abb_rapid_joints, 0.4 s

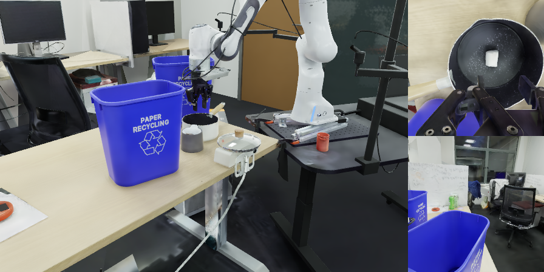R joints -9 12 4 -134 -1 145 58, 519 -45 135, 0 0 -100, 89 45 0, 52. Camera 894 1288 593, -26 -88 -40, -96 29 -1
MoveAbsJ [-9.1,12.2,4.1,-133.5,-1.0,145.2,58.0], vmax, fine, tool0;
g_MoveTo 51.7;

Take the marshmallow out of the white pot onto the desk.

MoveAbsJ [-8.8,17.7,4.0,-132.7,-1.9,149.6,58.8], vmax, fine, tool0;
g_MoveTo 51.8;
